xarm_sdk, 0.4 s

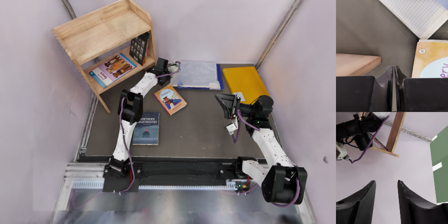R 275 -163 302, 23 97 1, -39 9 92, 31. L 565 104 60, 57 -23 -79, -73 -59 -36, 1. Camera -153 45 938, 48 2 -88, 1 -100 -2
right.set_servo_cartesian([274.8, -163.0, 302.4, 89.5, 23.3, 166.2])
right.set_gripper_position(301)
left.set_servo_cartesian([564.6, 104.3, 60.2, -155.6, -30.4, -63.9])
left.set_gripper_position(14)

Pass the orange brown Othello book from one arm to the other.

right.set_servo_cartesian([260.7, -117.8, 247.1, 97.6, -13.8, 165.1])
right.set_gripper_position(310)
left.set_servo_cartesian([564.6, 106.3, 24.3, -155.0, -30.8, -64.3])
left.set_gripper_position(23)
